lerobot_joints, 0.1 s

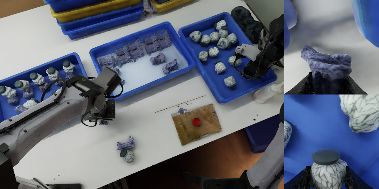R joints -16 131 111 -70 0 -66, 427 -434 48, 0 0 -100, 75 -66 0, 40. L joints -33 104 69 -56 0 -37, 262 139 42, -2 2 -100, 5 -100 -2, 33. Camera 103 2 702, 35 -1 -94, -2 -100 0
{"right_j1.pos": -16.2, "right_j2.pos": 131.1, "right_j3.pos": 111.2, "right_j4.pos": -69.9, "right_j5.pos": 0.1, "right_j6.pos": -65.6, "right_grip.pos": 43, "left_j1.pos": -33.3, "left_j2.pos": 104.0, "left_j3.pos": 69.0, "left_j4.pos": -56.2, "left_j5.pos": -0.2, "left_j6.pos": -37.0, "left_grip.pos": 36}

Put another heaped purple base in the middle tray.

{"right_j1.pos": -16.6, "right_j2.pos": 132.2, "right_j3.pos": 107.5, "right_j4.pos": -65.4, "right_j5.pos": 0.1, "right_j6.pos": -65.7, "right_grip.pos": 36, "left_j1.pos": -33.4, "left_j2.pos": 101.9, "left_j3.pos": 81.0, "left_j4.pos": -69.0, "left_j5.pos": -0.1, "left_j6.pos": -40.2, "left_grip.pos": 29}
